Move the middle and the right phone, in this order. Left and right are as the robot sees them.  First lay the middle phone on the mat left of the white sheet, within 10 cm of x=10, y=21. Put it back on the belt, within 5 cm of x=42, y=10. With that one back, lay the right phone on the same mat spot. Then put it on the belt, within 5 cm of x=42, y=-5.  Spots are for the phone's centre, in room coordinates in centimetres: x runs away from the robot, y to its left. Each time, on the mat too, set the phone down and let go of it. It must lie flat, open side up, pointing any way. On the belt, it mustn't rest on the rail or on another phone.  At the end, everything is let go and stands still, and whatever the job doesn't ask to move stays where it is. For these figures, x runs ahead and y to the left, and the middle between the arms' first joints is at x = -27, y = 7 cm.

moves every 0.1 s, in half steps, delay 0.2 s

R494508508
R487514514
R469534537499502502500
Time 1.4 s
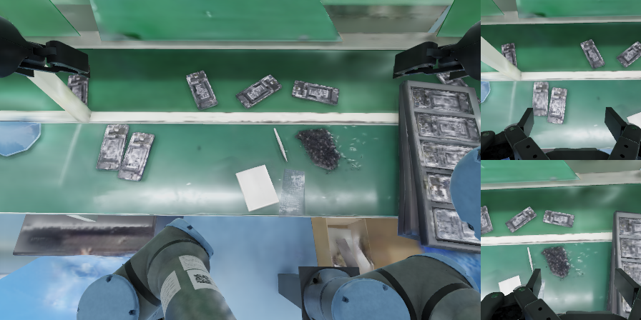C567 R574587324501588548600500497087 L423586324498588548600502500087

R459548552497504501500
R440572575492512503500
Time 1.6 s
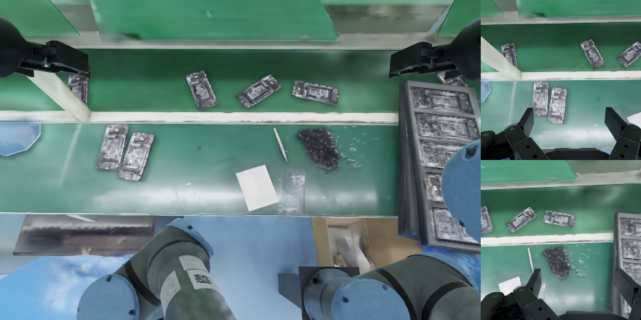C567 R572589326501588548600500497087 L423586324498588548600502500087

R431584586490518504500
R421594595486526507500
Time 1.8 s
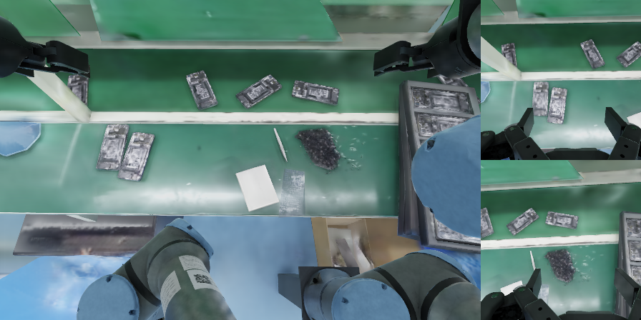C567 R569593331502588547600501495087 L423586324498588548600502500087

R421596595485530509500
R424594594481536509500
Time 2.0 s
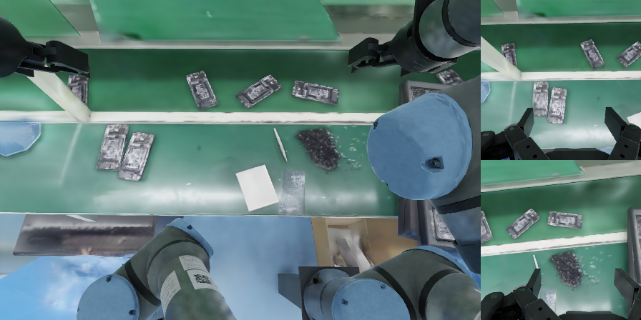C567 R560603341503590543599503487087 L423586324498588548600502500087

R424594594480540511500
R422594593478544510500
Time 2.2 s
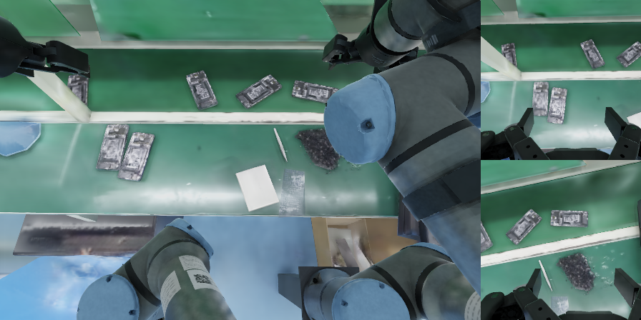C567 R553612349505593537597504476087 L423586324498588548600502500087

R422596593477544512500
R422598593477544512500
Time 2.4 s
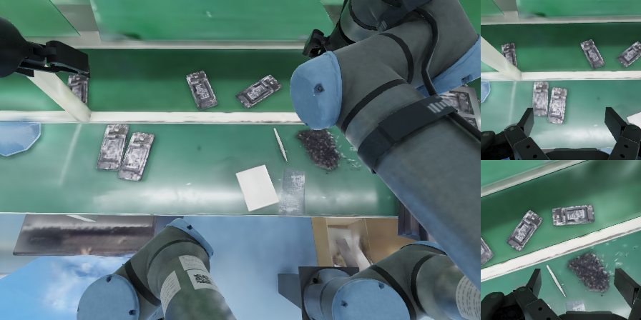C567 R547621358506595530593506463087 L423586324498588548600502500087

R425602590477544512500
R428602589478542510500
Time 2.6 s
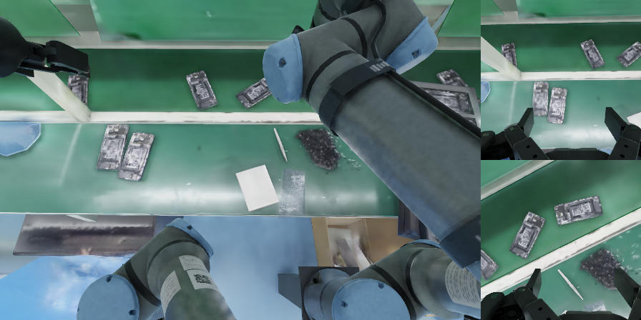C567 R539629366506597522586506450087 L423586324498588548600502500087

R428604589478540510500
R431608586480536511500
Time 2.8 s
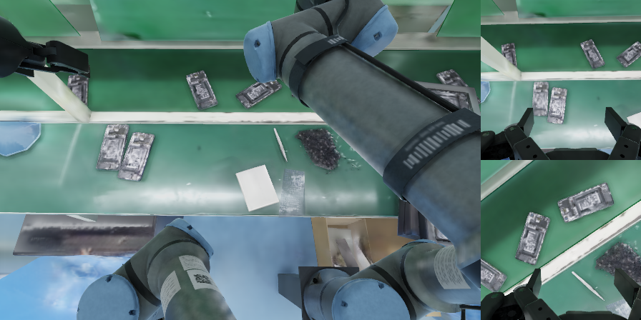C567 R534636372506598517581505441087 L423586324498588548600502500087

R433612582483534510500
R438614574486526507500
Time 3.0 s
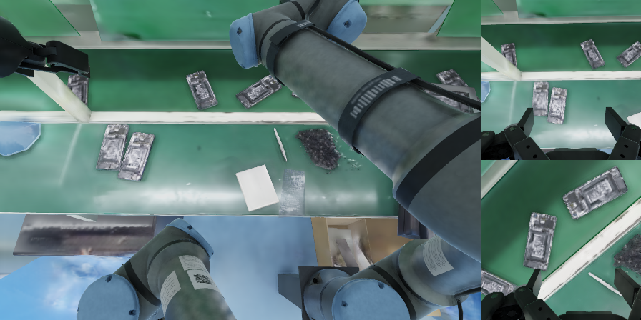C567 R528646380504599509573503431087 L423586324498588548600502500087

R443614569491520505500
R459600552495510502500
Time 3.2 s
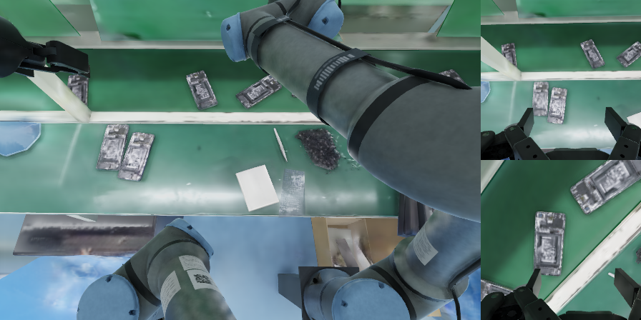C567 R522656387502600504565502424087 L423586324498588548600502500087

R469586537497506501500
R484558517
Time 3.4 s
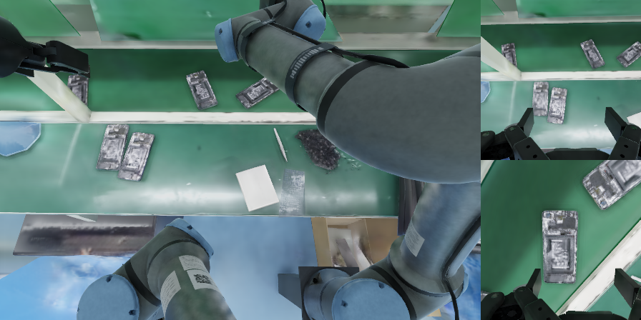C567 R516668394501600501560500420087 L423586324498588548600502500087

R490542509
R497518503
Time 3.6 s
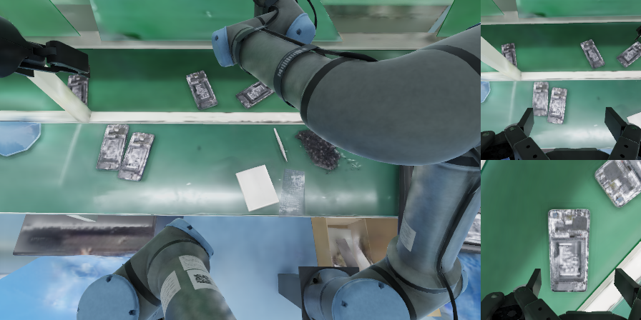C567 R515673396501600500560500420087 L423586324498588548600502500087

R497510501
hold
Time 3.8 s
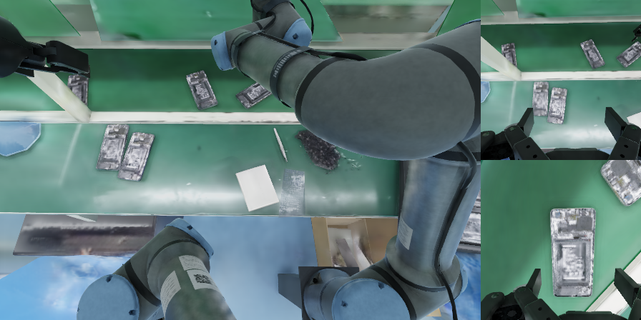C567 R514676397501600500559500420087 L423586324498588548600502500087

hold
hold
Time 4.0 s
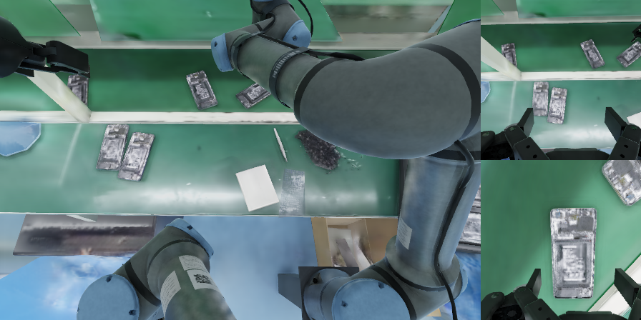C567 R514677397501600500559500420087 L423586324498588548600502500087

hold
R500510500
R502518501
R502540501
R504554502
R504558500
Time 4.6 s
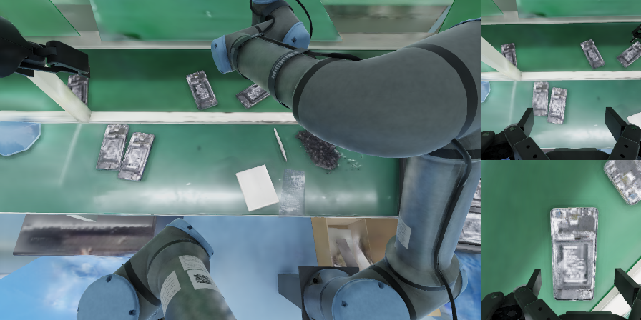C567 R514679397500600500559500420087 L423586324498588548600502500087

R504552500
R503540499
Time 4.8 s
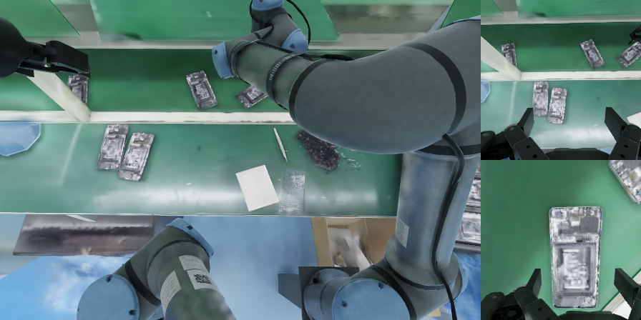C567 R514684397500600500559500420087 L423586324498588548600502500087

R503536499
R503522499
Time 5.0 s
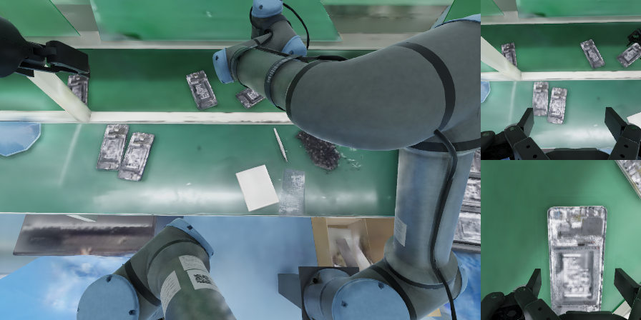C567 R514688397500600500559500420087 L423586324498588548600502500087

R503516499
R502506501
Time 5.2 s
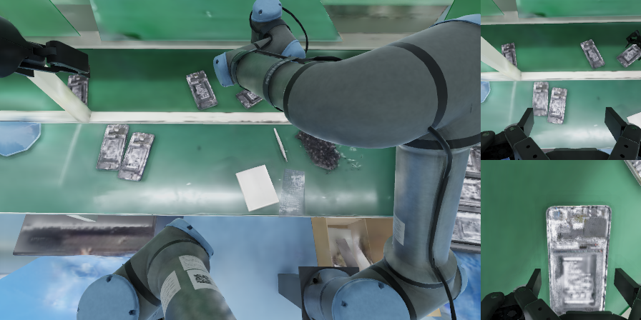C567 R514691397500600500559500420087 L423586324498588548600502500087

R502504501
hold
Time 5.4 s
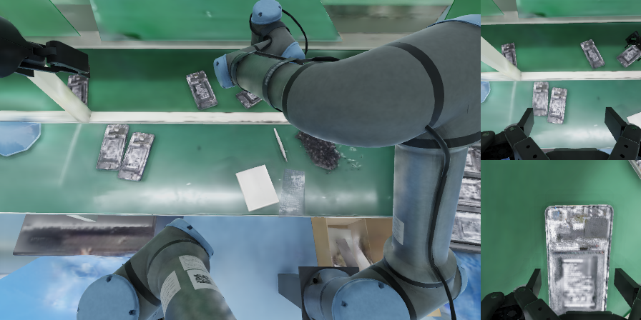C567 R514692397501600500559500420087 L423586324498588548600502500087

hold
hold
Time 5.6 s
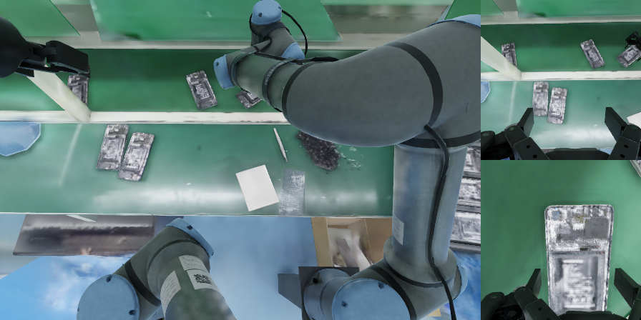C567 R514692397501600500559500420087 L423586324498588548600502500087

R502500501500500500460
R502500501500500500460
R500500500500500500460
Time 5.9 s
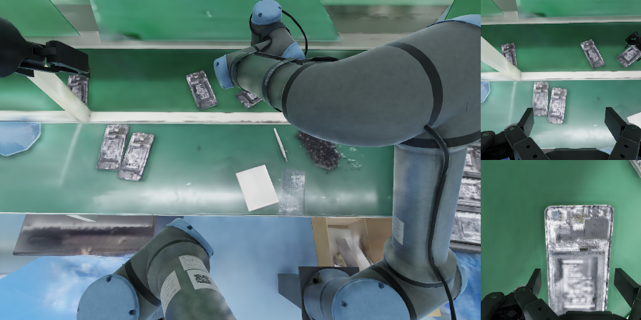C567 R514692397501600500559500420087 L423586324498588548600502500087

R500500500500500500460
R500500500500500500460
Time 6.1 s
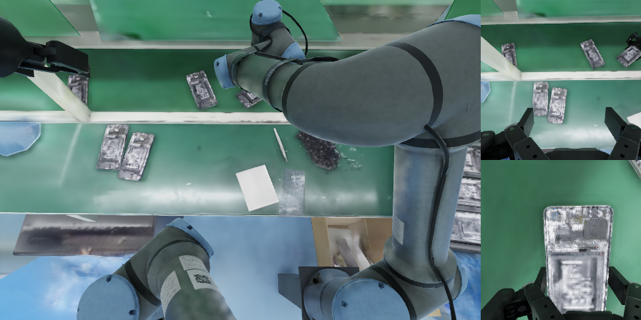C567 R515692397501600500559500420075 L423586324498588548600502500087

R500500500500500500460
hold
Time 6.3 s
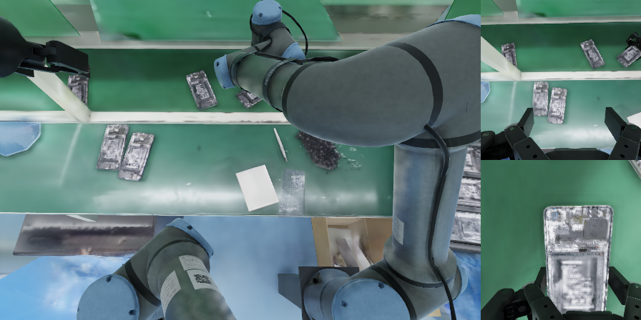C567 R515692397501600500559500420075 L423586324498588548600502500087

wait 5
R500490500
R500478500
R495452491
R488430486
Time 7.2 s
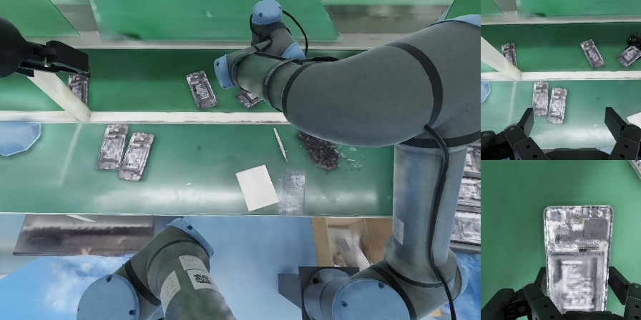C567 R515692397501600500559499420075 L423586324498588548600502500087

R466422453502494501490
R448430424500486500490
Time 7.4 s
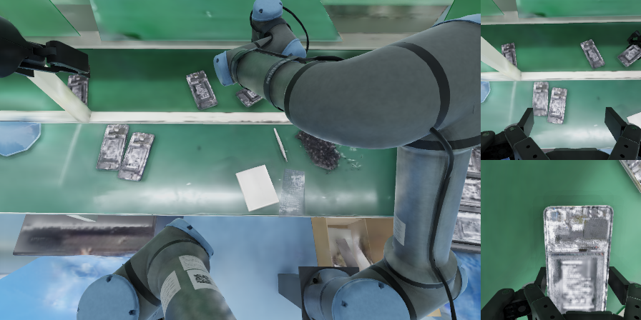C567 R514687396501600500559499420075 L423586324498588548600502500087

R428446394500470500490
R424458387500460500490
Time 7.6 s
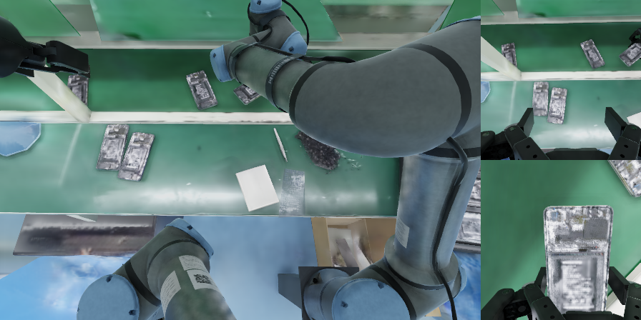C567 R511681392501600500561500421075 L423586324498588548600502500087

R419474379500446500490
R419480377500440500490
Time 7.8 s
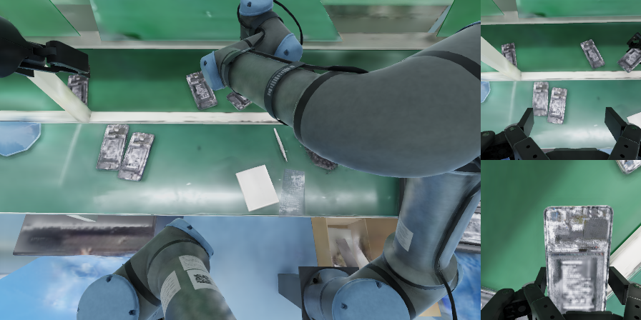C567 R505676383501600500568499427075 L423586324498588548600502500087

R418490376500434500490
R418494376501434503490
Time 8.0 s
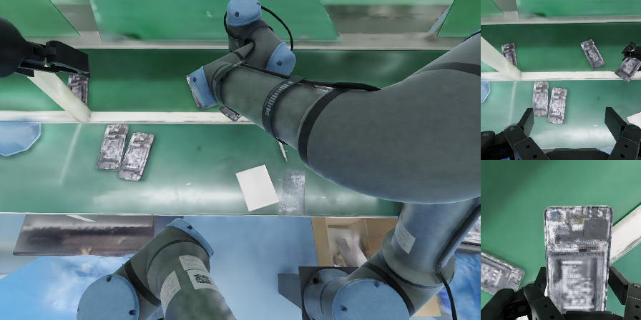C567 R498674372501600500579499439075 L423586324498588548600502500087

R417502378499436502490
R418506376500440500490
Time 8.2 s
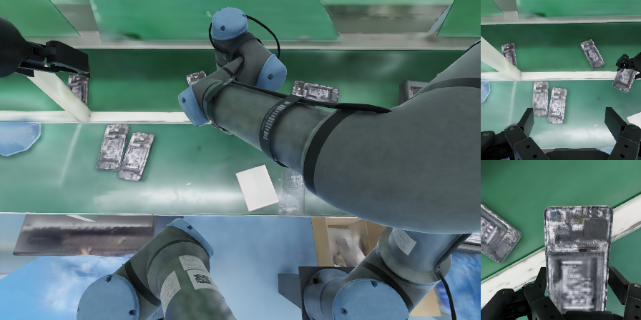C567 R490673361501600500590499457075 L423586324498588548600502500087

R421518380500450500490
R422524382502460501490
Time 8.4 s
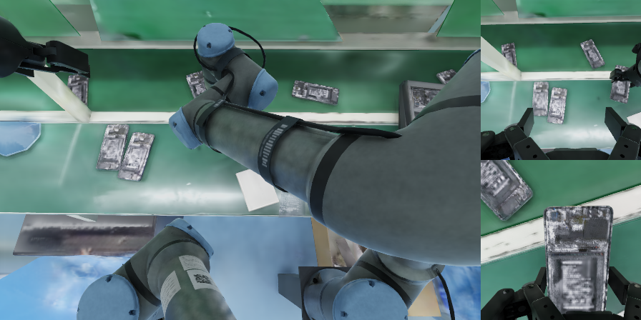C567 R481674347500600499598500480075 L423586324498588548600502500087

R435534403500476500490
R445536418500486500490
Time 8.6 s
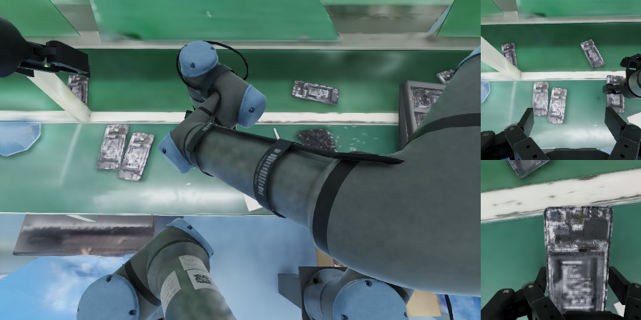C567 R476675339500600500600500491075 L423586324498588548600502500087

R466540447
R476542459
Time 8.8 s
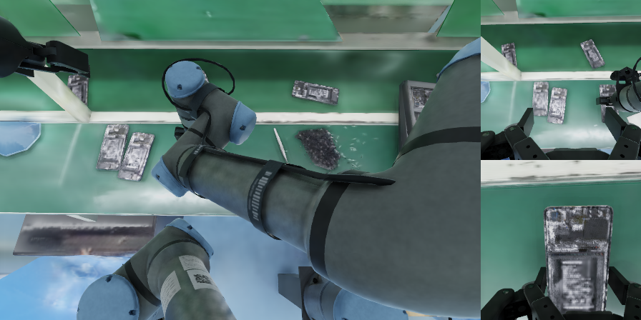C567 R470678330500600500600500498075 L423586324498588548600502500087

R489540480
R494536489
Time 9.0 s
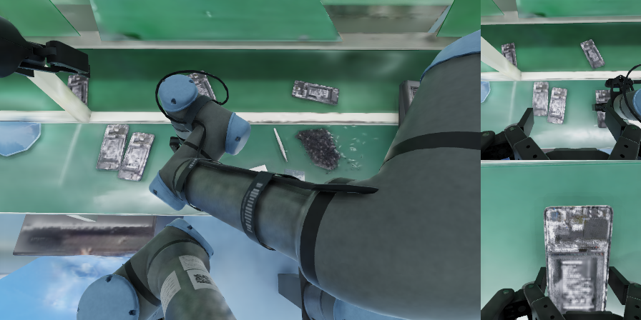C567 R467682326500600500600500499075 L423586324498588548600502500087

R500526496
R499518497
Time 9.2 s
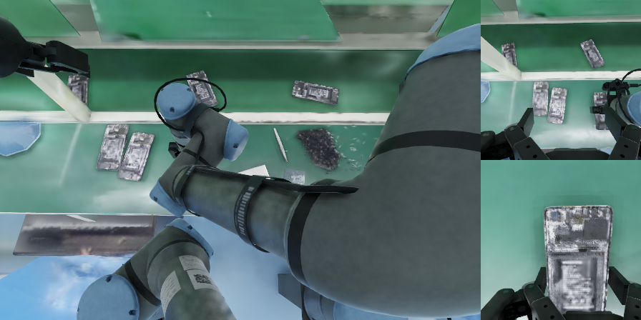C567 R466685324500600500600500499075 L423586324498588548600502500087

R501508498
R501504498
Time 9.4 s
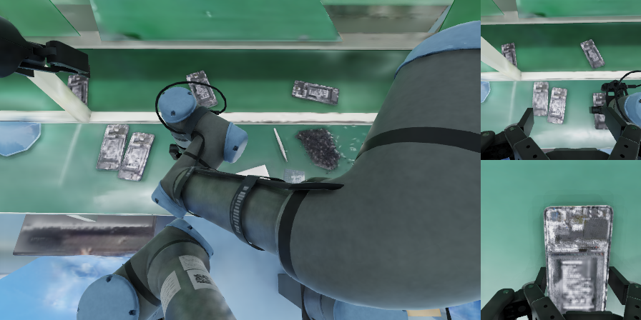C567 R466688324500600500600500499075 L423586324498588548600502500087

hold
hold
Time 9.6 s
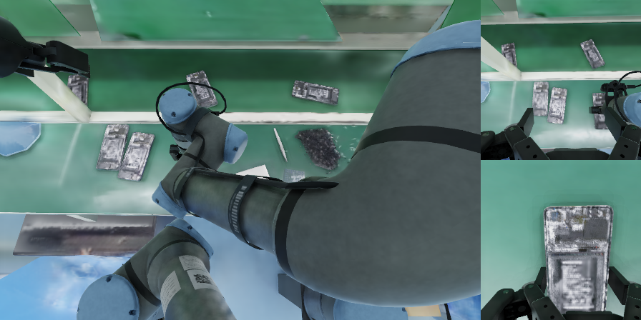C567 R466688324500600500600500499075 L423586324498588548600502500087

R501500498500500500514
R501500498500500500512
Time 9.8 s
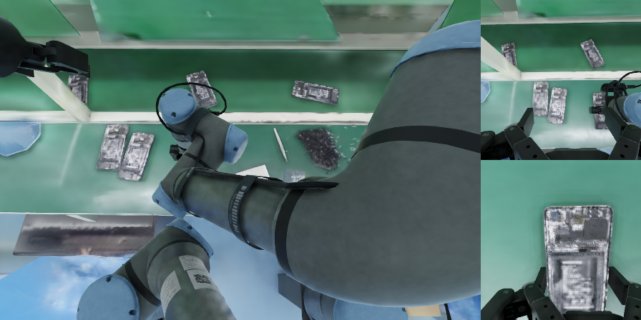C567 R466688324500600500600500499075 L423586324498588548600502500087

R500490500500500500512
R500482500500500500509
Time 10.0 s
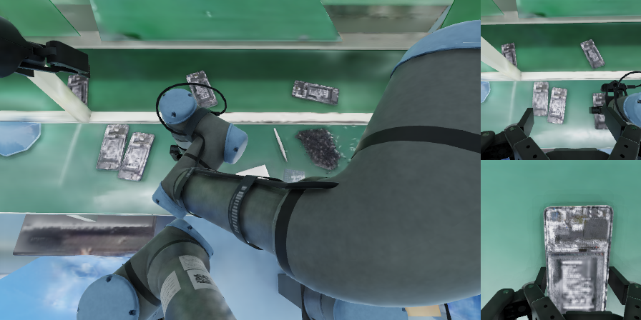C567 R466689324500600500600500499078 L423586324498588548600502500087

R500464500
R497452501
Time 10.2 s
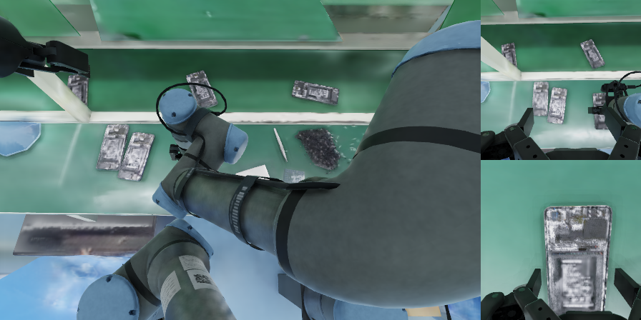C567 R466687324500600500600500499087 L423586324498588548600502500087

R497454501
R497466501
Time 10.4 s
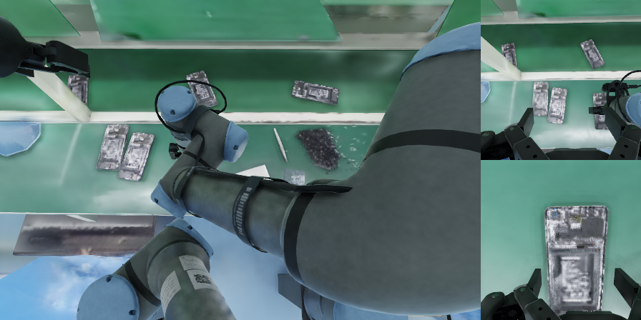C567 R466685323500600500600500499087 L423586324498588548600502500087

R500484500
R500492500
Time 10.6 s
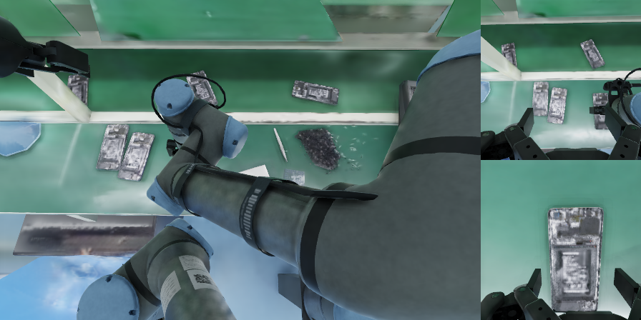C567 R466681324500600500600500499087 L423586324498588548600502500087

hold
hold
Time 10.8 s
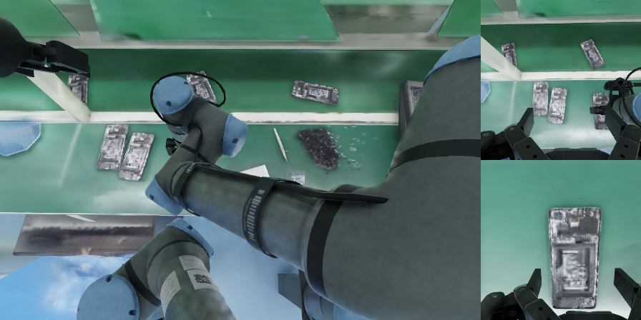C567 R466679324500600500600500499087 L423586324498588548600502500087

R500508500
R500518500
R500534500
R501544498
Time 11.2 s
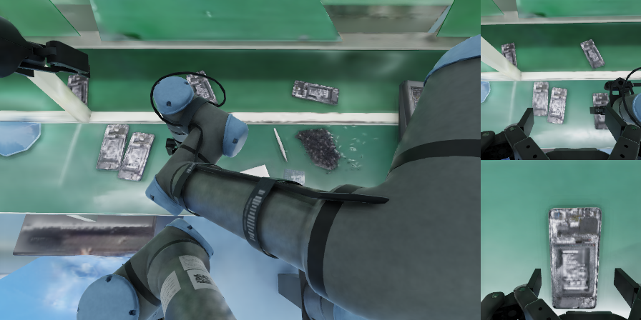C567 R466680324500600500600500499087 L423586324498588548600502500087

R501542498
R501536498
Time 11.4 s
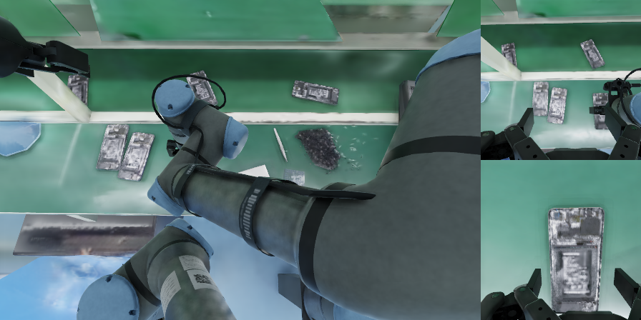C567 R466683324500600500600500499087 L423586324498588548600502500087

R502522501
R502516501
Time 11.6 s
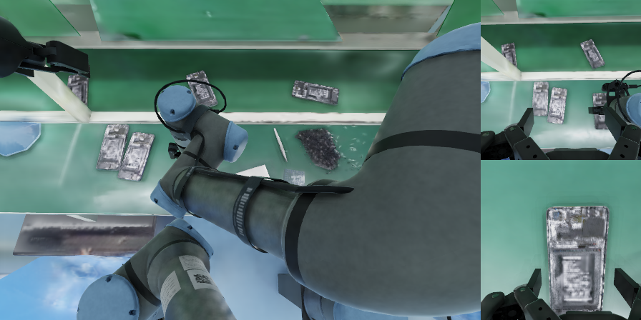C567 R466686324500600500600500499087 L423586324498588548600502500087

R502508501
R503506499
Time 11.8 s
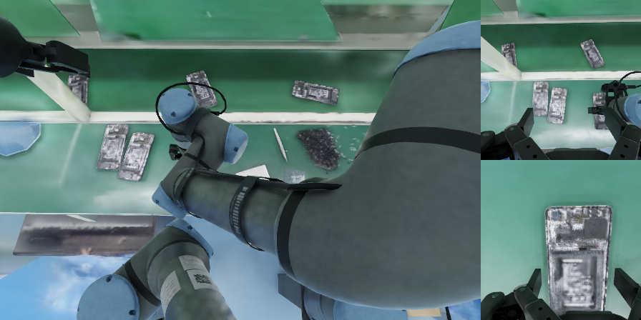C567 R465688324500600500600500499087 L423586324498588548600502500087

hold
hold
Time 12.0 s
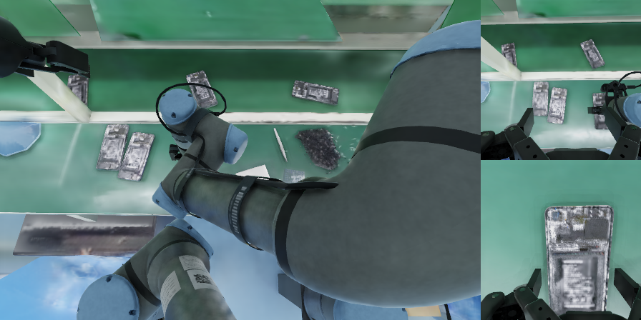C567 R465689324500600500600500499087 L423586324498588548600502500087

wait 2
R500502500500502500460
R500502500500502500460
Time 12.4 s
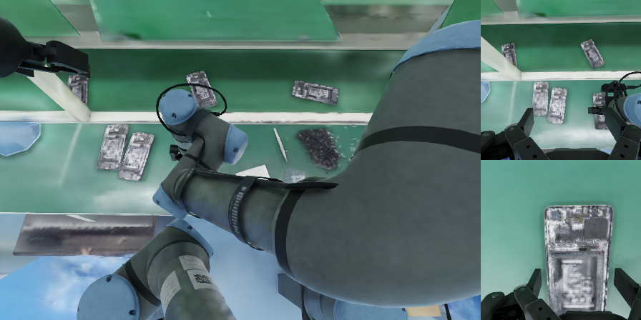C567 R466689323500600500600500499087 L423586324498588548600502500087

R500502500500500500460
R500500500500500500460
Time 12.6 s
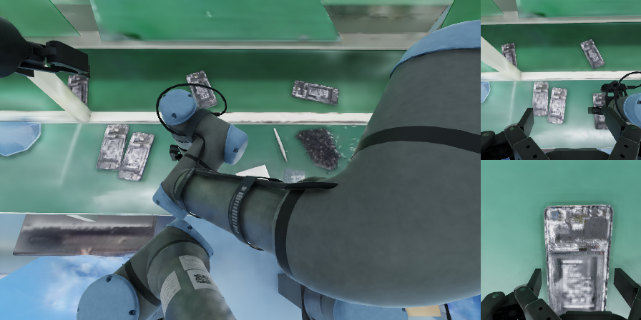C567 R466689323500600500600500499080 L423586324498588548600502500087

R500500500500500500460
R500500500500500500460
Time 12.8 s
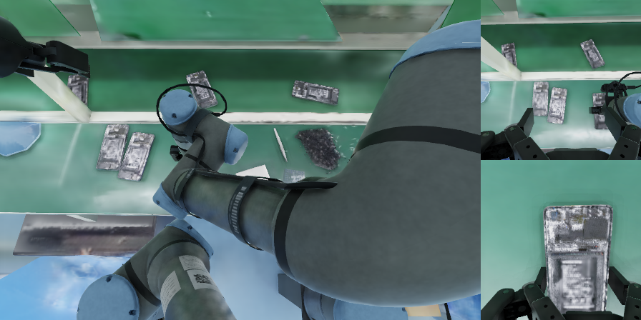C567 R466689323500600500600500499075 L423586324498588548600502500087

hold
hold
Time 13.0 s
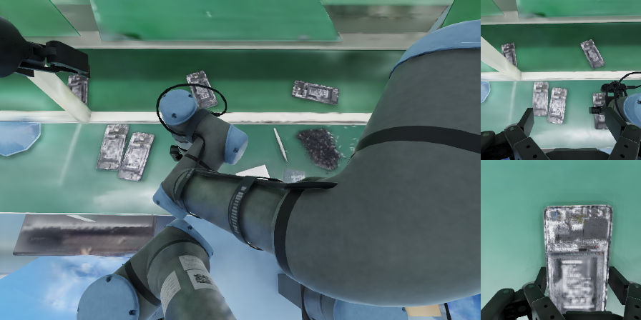C567 R466689323500600500600500499075 L423586324498588548600502500087

hold
hold
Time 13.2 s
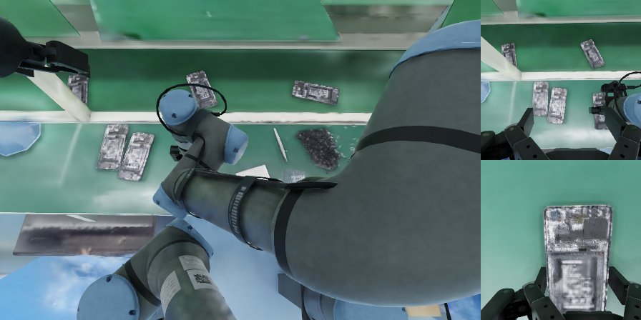C567 R466689323500600500600500499075 L423586324498588548600502500087

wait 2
R500488500
R500476500
R503450512
R506432526
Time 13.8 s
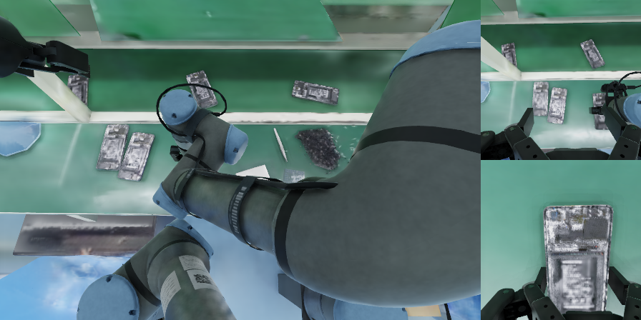C567 R466688323500600500600500499075 L423586324498588548600502500087

R521430569
R533440603
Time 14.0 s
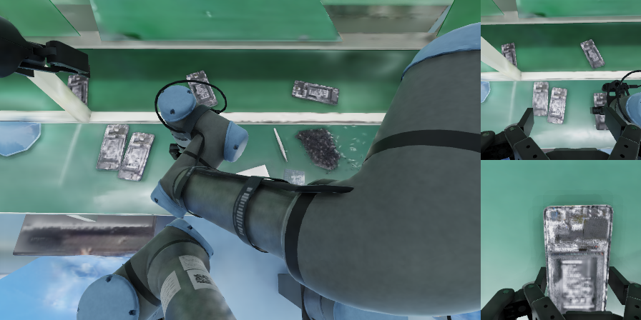C567 R467682325500600500600500499075 L423586324498588548600502500087

R545460634
R549472642
